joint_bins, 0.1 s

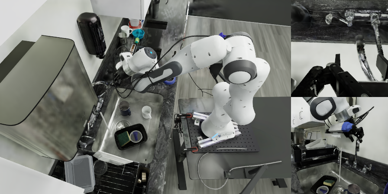R joints 23 5 -38 -129 28 173 -30, 649 -200 273, 64 -15 -75, 20 98 -2, 63. Camera 469 470 1081, -1 -56 -83, -100 2 0

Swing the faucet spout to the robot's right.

127 128 129 128 132 128 125 185
